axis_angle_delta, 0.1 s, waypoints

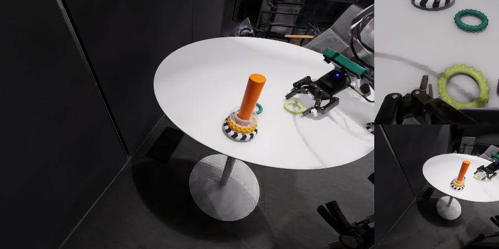R 579 -30 12, 15 81 -57, 98 -18 0, 88. Camera 294 519 431, 62 -29 -73, -42 -91 0

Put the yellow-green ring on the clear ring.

position: -0.1 -0.2 0.1; rotation: -0.04 -0.02 -1.00 0.5
